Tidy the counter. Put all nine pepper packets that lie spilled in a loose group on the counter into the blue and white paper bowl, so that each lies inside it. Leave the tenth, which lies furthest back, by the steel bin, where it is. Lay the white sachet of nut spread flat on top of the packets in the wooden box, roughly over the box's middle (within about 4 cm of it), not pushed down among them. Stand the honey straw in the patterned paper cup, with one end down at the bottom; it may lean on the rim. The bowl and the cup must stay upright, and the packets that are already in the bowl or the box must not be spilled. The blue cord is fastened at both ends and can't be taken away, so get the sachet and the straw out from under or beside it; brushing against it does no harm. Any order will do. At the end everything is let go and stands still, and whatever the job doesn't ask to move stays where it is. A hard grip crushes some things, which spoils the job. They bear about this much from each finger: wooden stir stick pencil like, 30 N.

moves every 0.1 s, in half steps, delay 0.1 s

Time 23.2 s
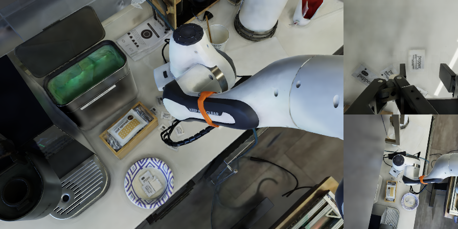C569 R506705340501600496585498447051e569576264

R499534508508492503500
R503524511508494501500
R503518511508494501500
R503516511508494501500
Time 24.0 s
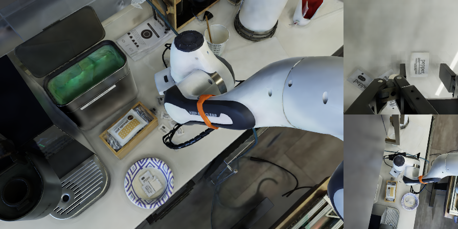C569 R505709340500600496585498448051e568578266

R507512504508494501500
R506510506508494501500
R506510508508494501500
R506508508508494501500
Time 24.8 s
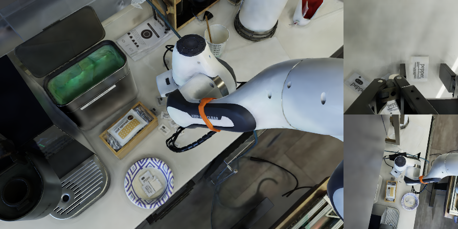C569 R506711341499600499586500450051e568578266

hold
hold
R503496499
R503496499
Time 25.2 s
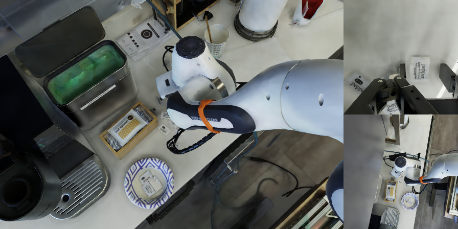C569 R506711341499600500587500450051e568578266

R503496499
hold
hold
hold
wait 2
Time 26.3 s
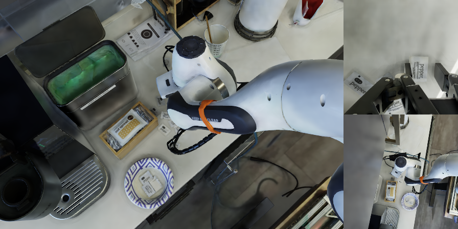C569 R506710341499600500587501450028e568577265

R500502500498500499472
R500502500498500499476
R500502500498500499476
R500502500498500499476
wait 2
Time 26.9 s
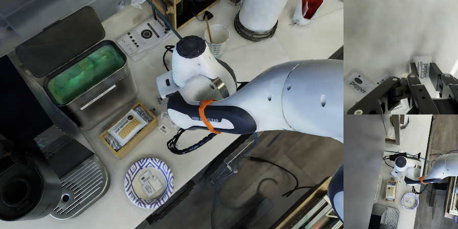C569 R506710341500600500587500450024e568577265

hold
hold
hold
R497502501
R497504503
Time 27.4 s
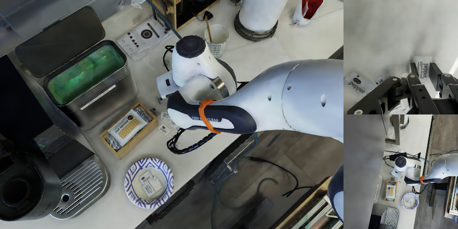C569 R507710340500600500587500450024e568577265

R497504503
R496474501
R496444499
R482410465500514500490
R468384424500528500490
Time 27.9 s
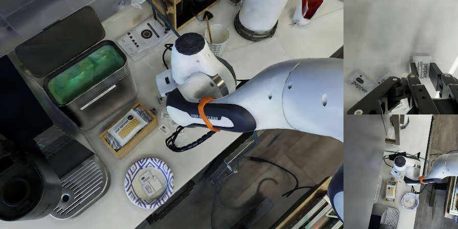C569 R506707341500600499586499449024e568576263

R451404374502544501490
R443436336503556499490
R443470310503564499490
R447490303503568497490
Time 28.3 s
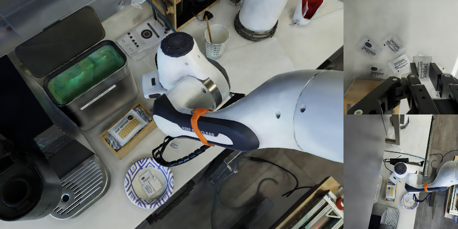C569 R495696323500600498573499432024e568570253

R449498312504566499490
R447498322506564500490
R449500336508548503490
R453502349507534504490
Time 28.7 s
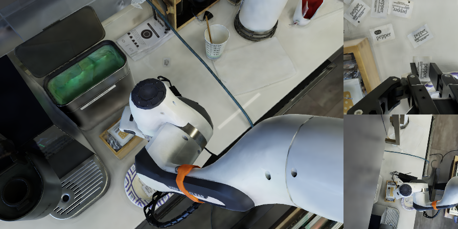C569 R484697295502600497551496414024e566566243

R465520379507522504490
R474536407507514504490
R490546446507510504490
R498550474507508504490
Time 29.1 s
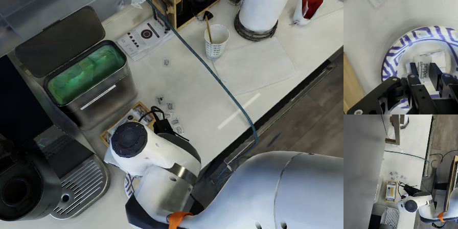C569 R479700278502600497545496411024e564565239

R500538494507506504490
R500526500507506504490
R499514504507504504490
R499506504507504504490
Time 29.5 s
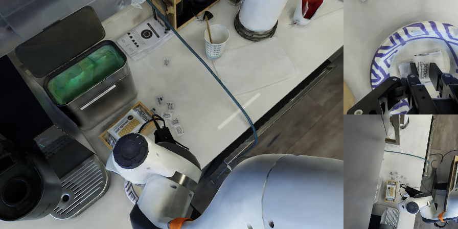C569 R479704277502600497544496410024e563566240

R499504504507504504490
R499504504507504504490
R502504501505504504490
R504502499
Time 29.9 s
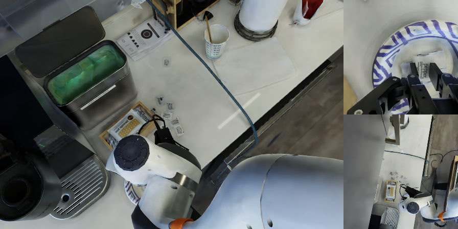C569 R478705277500600499543499410024e562566240

R504500499
R504496501
R502496501
R502494501
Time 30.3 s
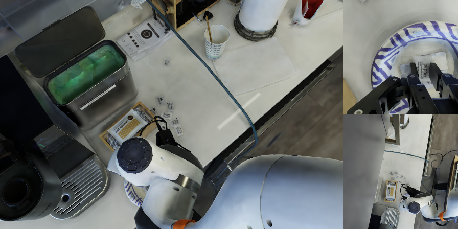C569 R478706277500600499542500409024e563566240

R502494501
R503494499
R503496499
hold
hold
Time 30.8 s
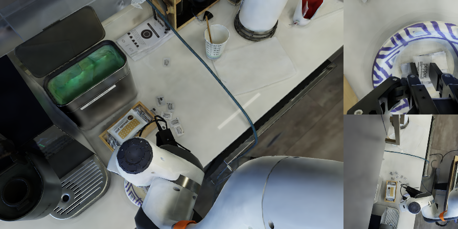C569 R478705278499600500542500409024e563566240

hold
hold
hold
R503474505498506499514
R507446511498512499514
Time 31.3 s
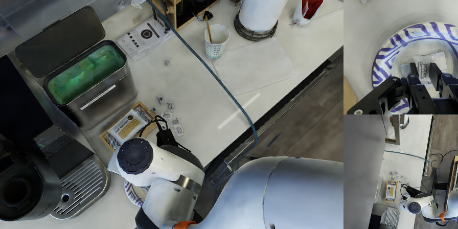C569 R479705278499600500542501409024e564565239

R527436545498546499514
R549432575499578497507
R564454599497602497500
R572478608496612499500
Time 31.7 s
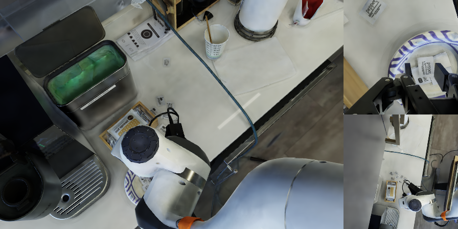C569 R484696287499600502512502401038e567564236

R566514604494604500500
R562538599494594500500
R539562572492562499500
R519582551494534500500
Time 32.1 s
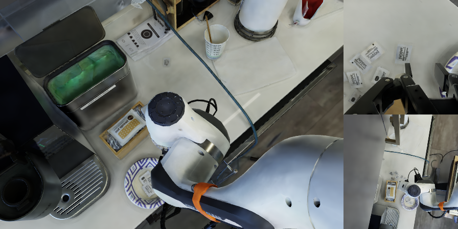C569 R496697302500600502464502407038e569564239

R496582530496514501500
R485574518497506501500
R482554515
R483538513
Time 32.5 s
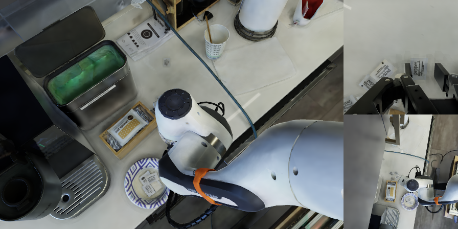C569 R497706304500600501458501409038e567566244

R485526514
R487522515
R487520515
R487520515
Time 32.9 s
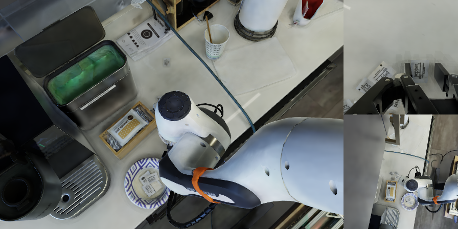C569 R497708304500600501458501409038e566567246

R490520511
R493520508
R494518506
R493518508
R493516508
R493516508
R493516508
R493516508
R494516506
R494512506
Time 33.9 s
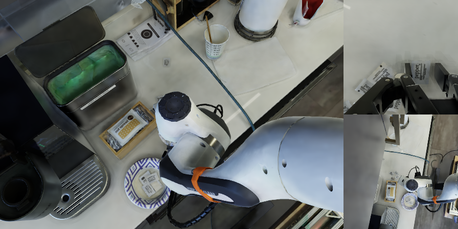C569 R497710304500600501458501409038e566568247

R494506506
R496502505
R497500501
hold
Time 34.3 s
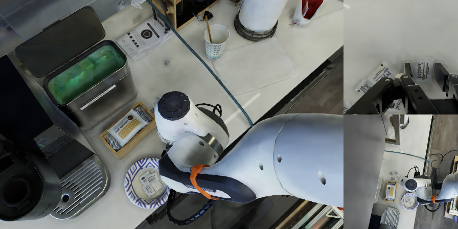C569 R496710305500600501458501409038e565568248

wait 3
R501500496
R501502496
R501502496498500499462
R501502496498500499462
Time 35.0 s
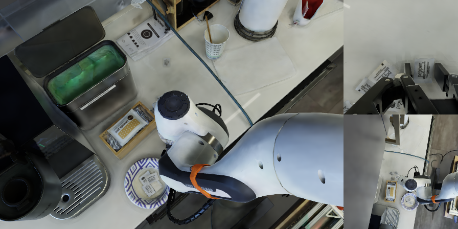C569 R496710305500600501458500409035e565568248

R501504496498500499465
R507500498498500499475
R507468498498502499476
R507438498498502499476
